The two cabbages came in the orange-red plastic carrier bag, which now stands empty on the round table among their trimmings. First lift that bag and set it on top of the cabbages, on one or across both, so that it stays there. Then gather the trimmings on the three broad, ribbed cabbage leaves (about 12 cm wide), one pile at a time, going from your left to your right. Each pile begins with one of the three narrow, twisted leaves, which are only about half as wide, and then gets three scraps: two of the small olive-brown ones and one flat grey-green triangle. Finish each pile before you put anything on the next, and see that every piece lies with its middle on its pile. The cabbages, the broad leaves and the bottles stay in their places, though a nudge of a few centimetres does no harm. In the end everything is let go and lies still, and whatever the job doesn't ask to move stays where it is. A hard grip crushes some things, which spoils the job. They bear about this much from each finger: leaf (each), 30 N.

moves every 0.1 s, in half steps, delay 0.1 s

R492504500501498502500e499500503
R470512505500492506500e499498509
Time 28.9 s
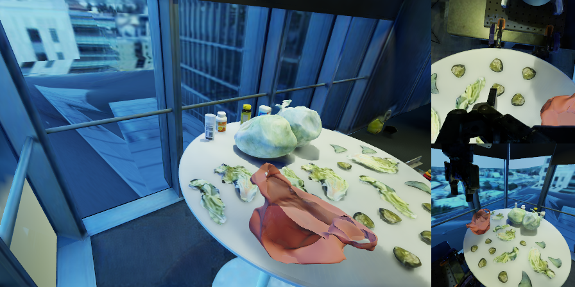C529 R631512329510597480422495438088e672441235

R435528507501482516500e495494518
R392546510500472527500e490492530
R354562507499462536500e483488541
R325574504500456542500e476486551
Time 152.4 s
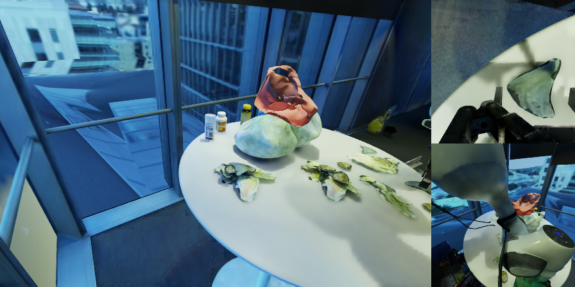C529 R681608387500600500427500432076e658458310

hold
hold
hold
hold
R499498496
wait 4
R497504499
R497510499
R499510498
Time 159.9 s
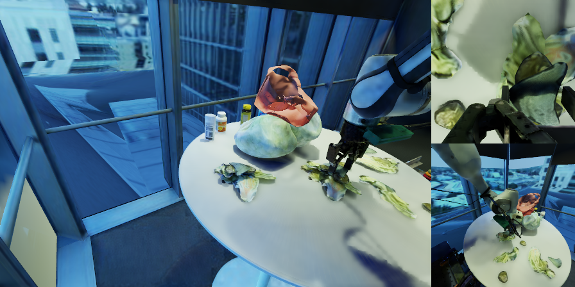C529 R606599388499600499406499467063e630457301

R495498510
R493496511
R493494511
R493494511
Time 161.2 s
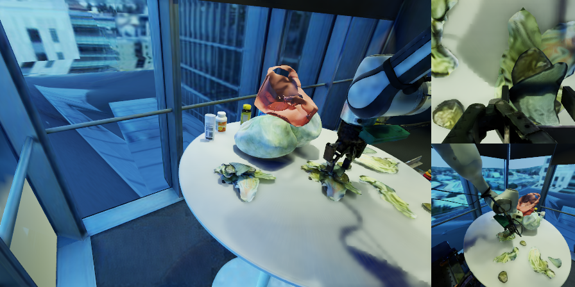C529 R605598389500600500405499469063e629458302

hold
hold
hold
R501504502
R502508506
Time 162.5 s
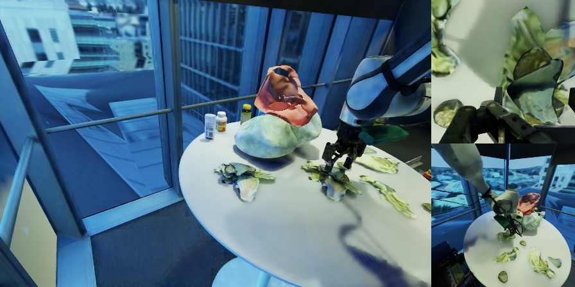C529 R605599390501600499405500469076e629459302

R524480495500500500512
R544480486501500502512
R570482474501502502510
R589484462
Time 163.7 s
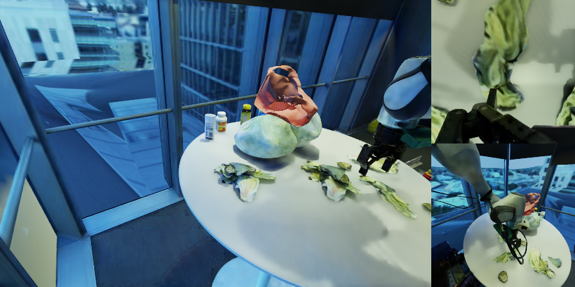C529 R634598383503600497403502474088e638453299

R552518471506498505500
R539520476506498505500
R528518481506498506500
R517520486506500506500
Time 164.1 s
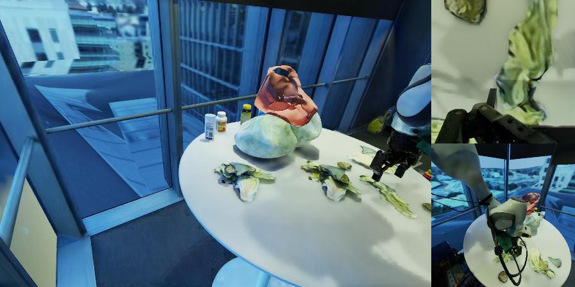C529 R642601380503600498403503475088e641453300

R510522491504500507500
R504524492504500507500
R501526496504500507500
R499526496506500506500
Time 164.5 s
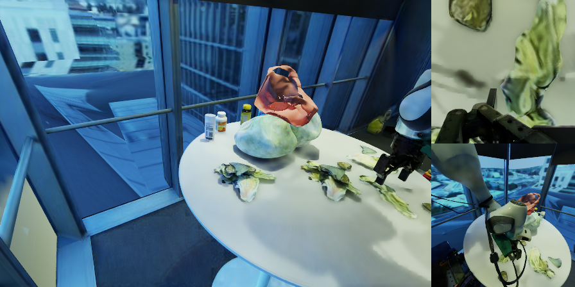C529 R644604379503600497403502476088e641453301

R499524498506500505500
R499524498506498505500
R497518499506498505500
R497512499506498506500
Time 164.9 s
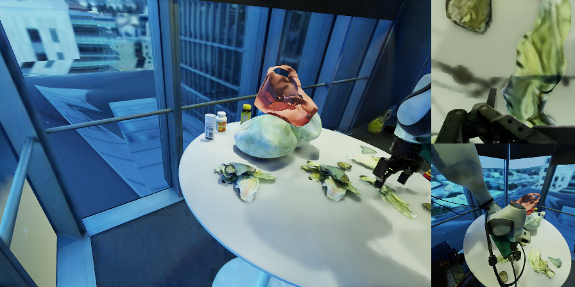C529 R644606378503600498403503476088e640454302

R496508499504498507500
R498506501504498507500
R498504501504500507500
R498504501504500507500
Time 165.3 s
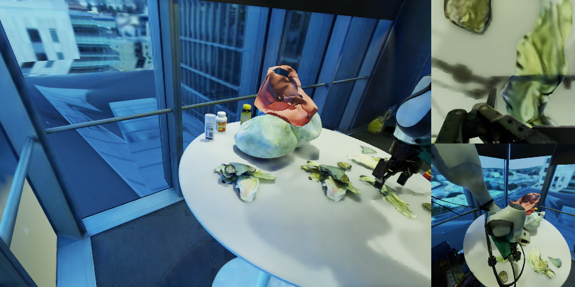C529 R644607378502600498403502476088e640455303

R497504499504498505500
R499504496
R499502496
R499500496
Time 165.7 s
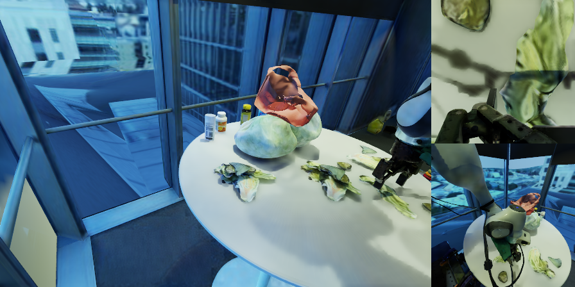C529 R644608378500600499403500476088e641455303

hold
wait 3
R499506498
R499512498
R499514498
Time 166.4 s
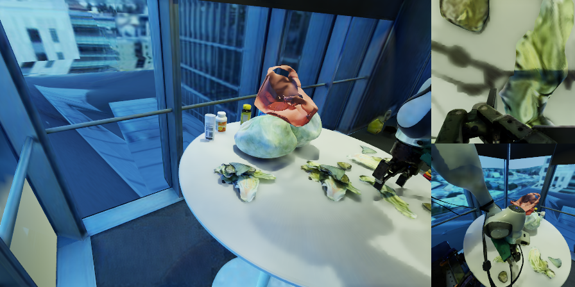C529 R643608378500600500403500476088e641455303

R500518500
R501522502
R503526501
R503524503
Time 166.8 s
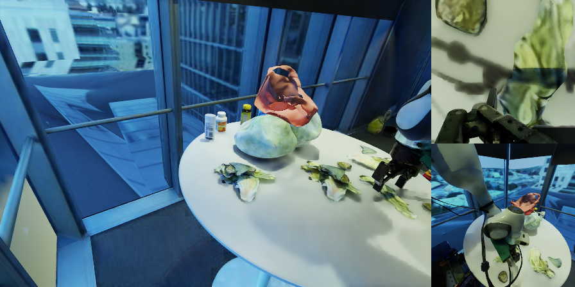C529 R643609378500600500403500476088e641456304

R503522503
R502522506
R500516506
R500512508
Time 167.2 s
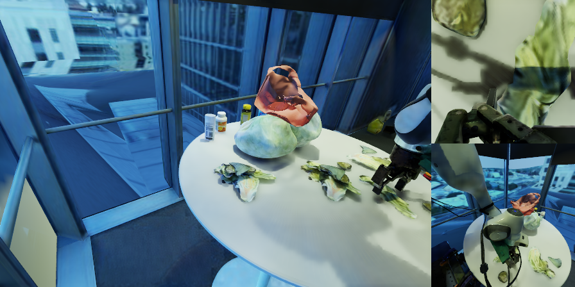C529 R643612377500600500403500476088e641457305

R500510508
R500508508
R500508508
R500508508
R500508508
R499506509
R499504509
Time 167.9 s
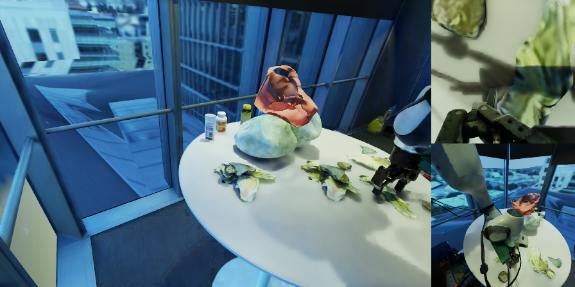C529 R643613377500600499403500476088e641457306

R500502506
hold
hold
hold
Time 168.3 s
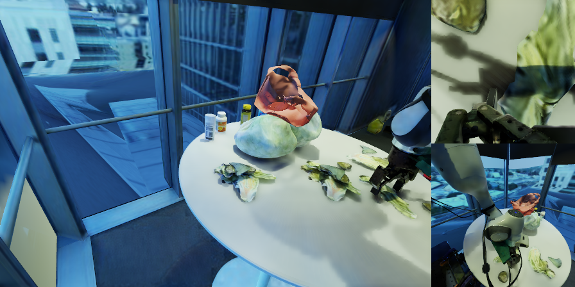C529 R643613378500600500403500476088e641458307

hold
R499498496
R499498496
R499498496
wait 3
R499496498500500500492
R499496498500500500492
R499494498500500500494
R500498494
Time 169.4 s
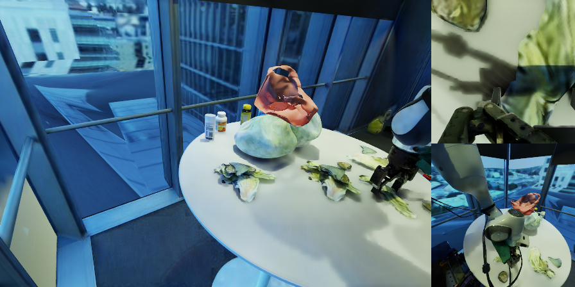C529 R643613379500600500403500476080e641458307

R500498494
R500498494
R500486494
R500476494
R506450506500508500500
R514426519500516500500
R531424541499528498500
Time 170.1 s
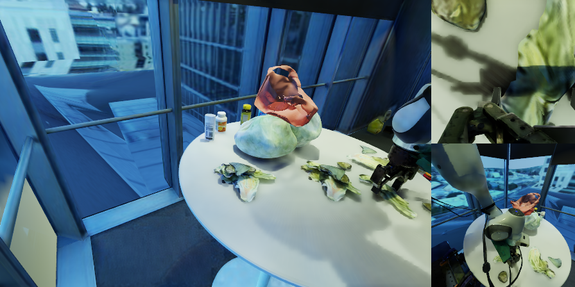C529 R644610379499600500403499477080e642456305

R542430560499536498500
R545446570499536496500
R549468579498538494500
R551484585498540494500
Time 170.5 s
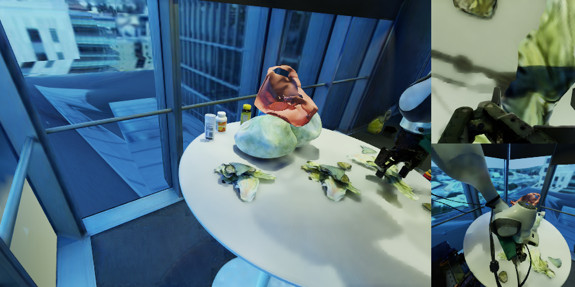C529 R649600387497600500400497493080e644455304

R554498586498538494500
R558510593498542494500
R559516595498544494500
R552516588498540494500
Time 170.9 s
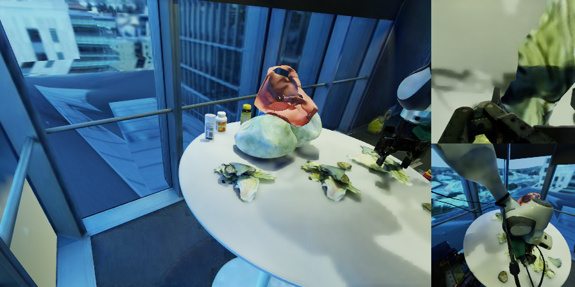C529 R656598398498600500401498511080e644458308

R544518583498540494500
R538520574499538496500
R533518565499536496500
R527518554499532496500
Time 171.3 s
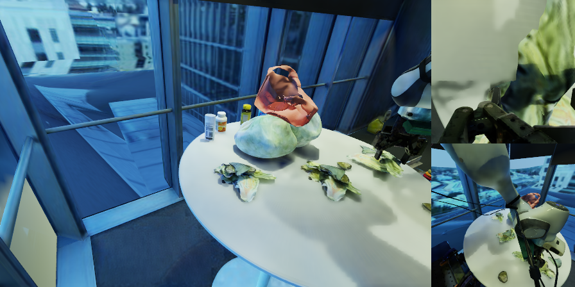C529 R661600407498600501404498527080e644463313

R524518545499526496500
R520518538497522497500
R519518534497520497500
R518518532498518494500
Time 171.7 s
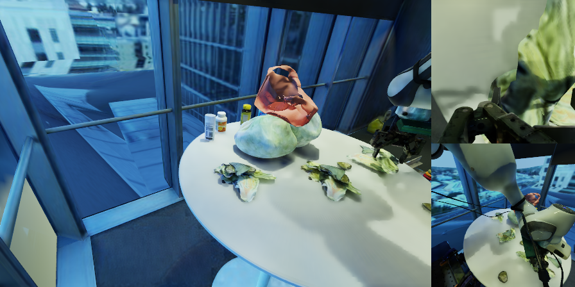C529 R663601411498600500407498536080e644467317

R518518530498518494500
R514520525499514496500
R513520521499510496500
R512516517499508496500
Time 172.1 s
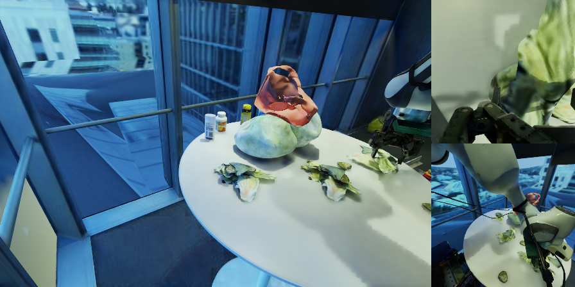C529 R664603413498600500408499540080e644469318

R511512515499508496500
R509508516499508496500
R509504514499508496500
R509504514499506496500
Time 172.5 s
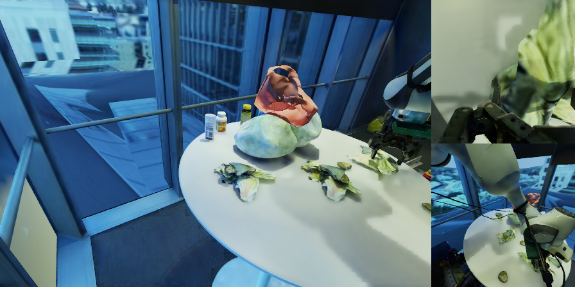C529 R665604413499600500409499541080e644470319

R509504514499506496500
R508504512499504496500
R507504508
R506504505
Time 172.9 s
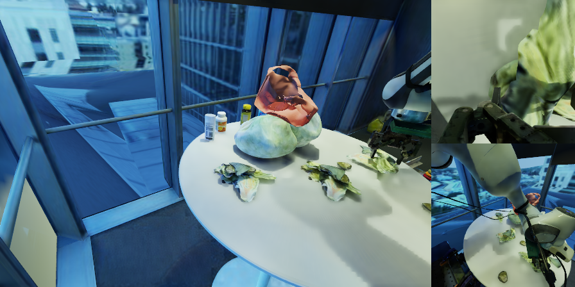C529 R665605415499600500410500543080e644471320

hold
hold
R501496497
R501496496
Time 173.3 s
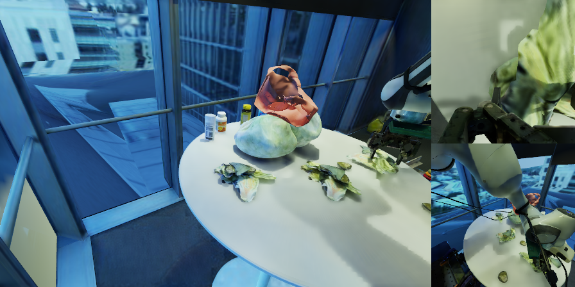C529 R666605415500600499410500543080e644472321

R501496496
R499496496
R499496496
R499496496
R497496497
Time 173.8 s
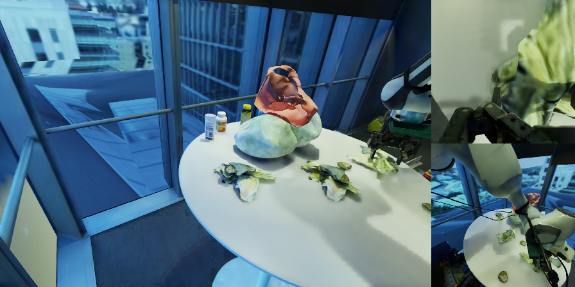C529 R666605415500600499410501543080e644472321

R499502498
R503506501
R503508501
R503510501
R503510501501502502508
R503510501501502502508
R503508501501502502506
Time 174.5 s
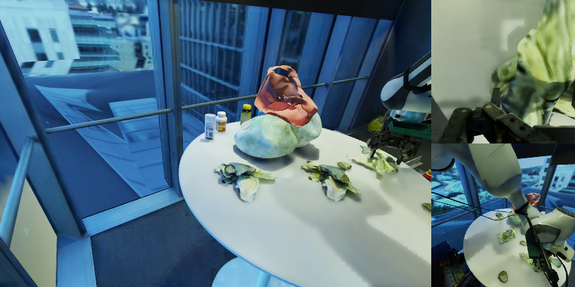C529 R666605415501600499410501543088e644472321

R503506501
R503498501
R503488501
R503476482501500502487
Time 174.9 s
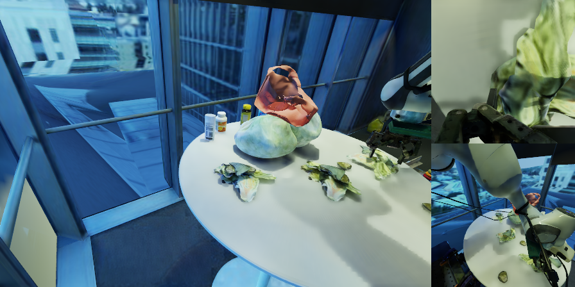C529 R666605415501600499410501543088e644472320

R501464464501500502487
R500464439501492502491
R497466417501484502500
R495474403501468502500
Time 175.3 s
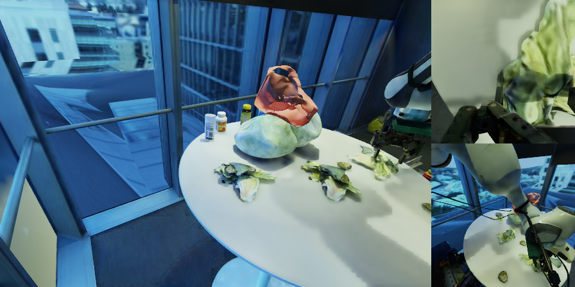C529 R667602411501600498409501542075e644468318

R498482398503454501500
R499486396504446501500
R497490396505442503500
R493490397505440503500
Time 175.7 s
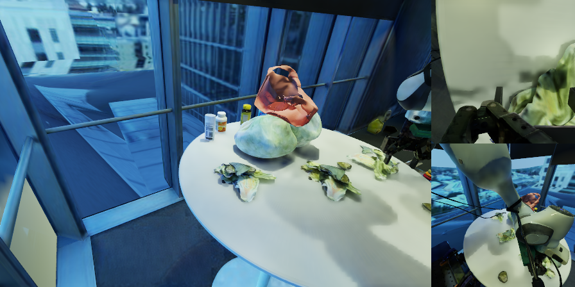C529 R668601398502600497403502522075e645461312

R492488398506440505500
R490486400506440505500
R491486402506440505500
R493486404506440505500
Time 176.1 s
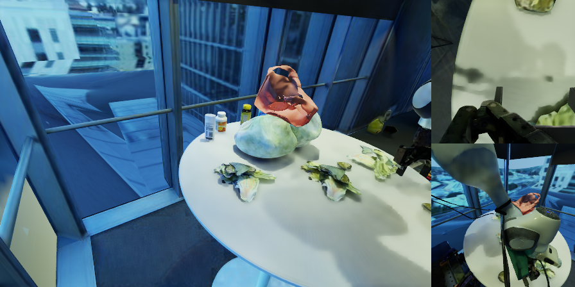C529 R668601385502600496400502495075e648455305

R493486404508440506500
R496488405508440506500
R496490407508440506500
R495488430508456504500
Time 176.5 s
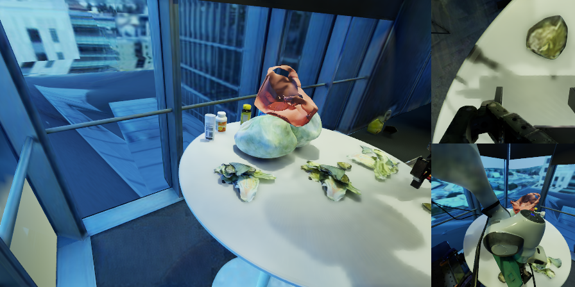C529 R668602372502600497405501468075e650450299

R494492441508460504500
R495496449508462504500
R496500453508462504500
R498500461508468504500
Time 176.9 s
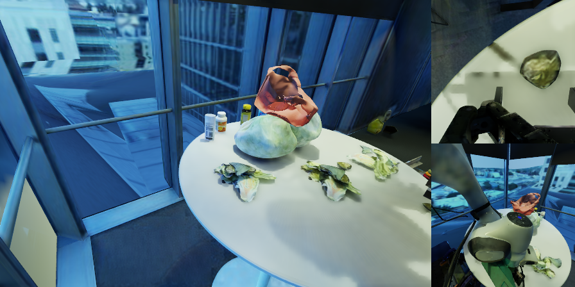C529 R668603364501600497412500453075e652448295

R499502469507474502500
R497502478507478502500
R497504484507480502500
R498506486507480502500
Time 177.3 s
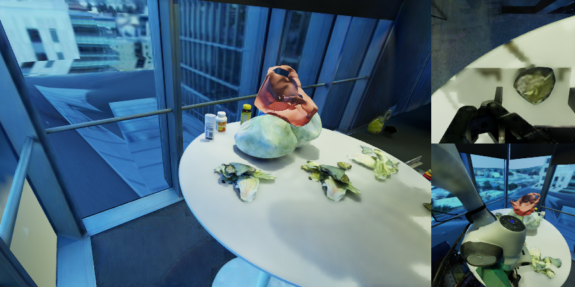C529 R668605360501600497416499445075e653447295

R501506489507482502500
R501508491507486502500
R501512496507490502500
R501510497507492502500
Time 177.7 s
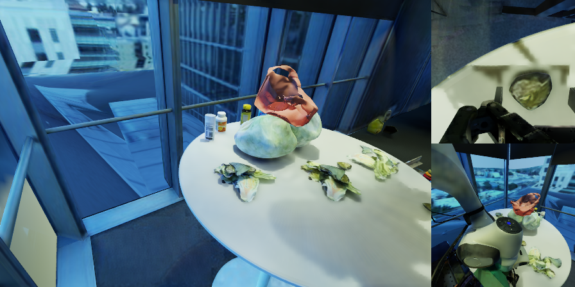C529 R667606359501600497419499441075e654447295

R500508500507494502500
R501504502507494502500
R501502502507496502500
R501502502507496502500
